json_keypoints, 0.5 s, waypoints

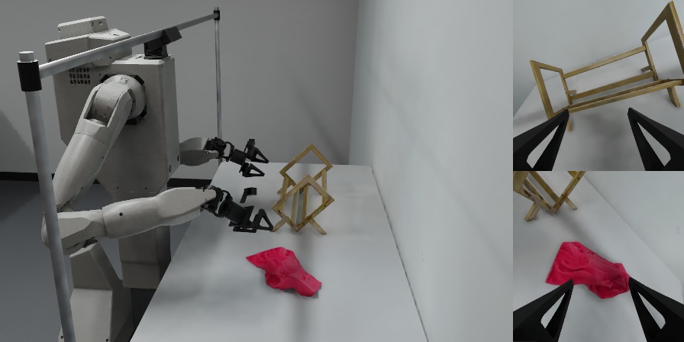R 490 -264 163, 72 33 -61, 64 -65 41, 89. L 450 253 188, 93 0 -37, -12 -94 -31, 89. Camera 633 -1752 908, -10 93 -34, 99 11 0
{"right": {"points": [404.0, -303.4, 236.2, 455.2, -228.4, 140.7, 525.4, -298.9, 185.2]}, "left": {"points": [338.7, 253.1, 231.8, 443.6, 201.8, 170.6, 457.0, 304.8, 204.8]}}

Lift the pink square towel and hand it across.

{"right": {"points": [485.8, -352.7, 246.5, 489.9, -293.9, 128.7, 587.4, -321.7, 168.6]}, "left": {"points": [338.8, 253.1, 231.9, 443.7, 202.0, 170.7, 457.1, 304.7, 204.9]}}
